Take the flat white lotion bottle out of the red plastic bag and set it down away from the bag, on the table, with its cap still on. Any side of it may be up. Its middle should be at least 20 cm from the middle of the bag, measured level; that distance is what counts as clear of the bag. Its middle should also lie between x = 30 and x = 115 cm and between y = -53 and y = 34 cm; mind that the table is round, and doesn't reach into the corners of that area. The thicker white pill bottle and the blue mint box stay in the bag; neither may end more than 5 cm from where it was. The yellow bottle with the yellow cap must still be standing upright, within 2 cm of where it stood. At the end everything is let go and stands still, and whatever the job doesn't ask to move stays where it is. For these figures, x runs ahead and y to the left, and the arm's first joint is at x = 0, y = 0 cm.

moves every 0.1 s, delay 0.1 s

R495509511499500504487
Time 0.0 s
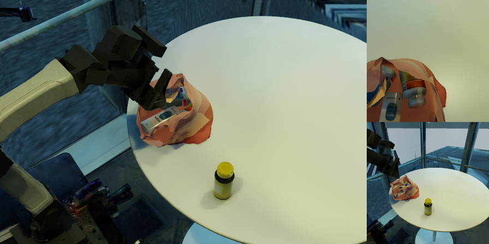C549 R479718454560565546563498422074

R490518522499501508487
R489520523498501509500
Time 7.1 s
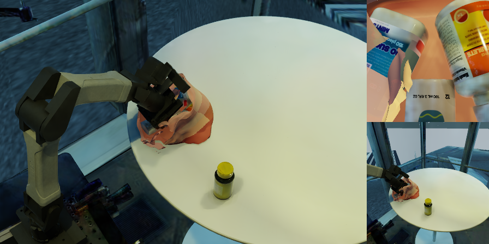C549 R479772480536584541559513420041

R514452488509505491490
R515444484510506490490
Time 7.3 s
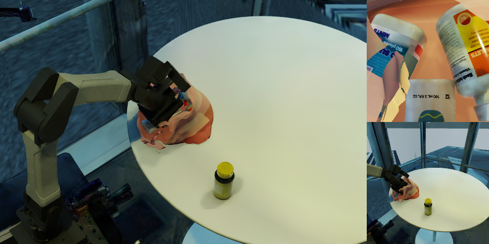C549 R481768480540581543558514420041

R507440479509506490490
R498440476508505492490
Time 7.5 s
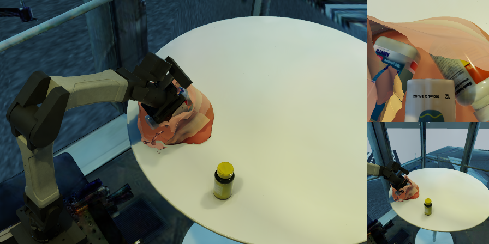C549 R483760477545577545556515419041

R497436474509505491490
R501432472510506489490
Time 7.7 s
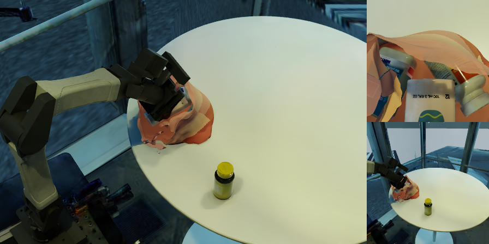C549 R482751473548574547555516418041

R518433476510508489490
R532434481509508489490
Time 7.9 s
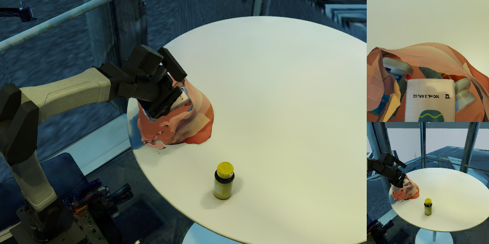C549 R484742469553570548552517417041

R540445489507507491490
R539460494504505494490
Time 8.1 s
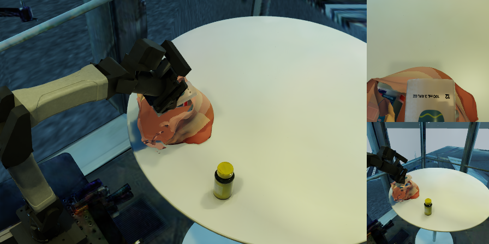C549 R492731467561563548548519414041

R537475499501503497490
R523489499
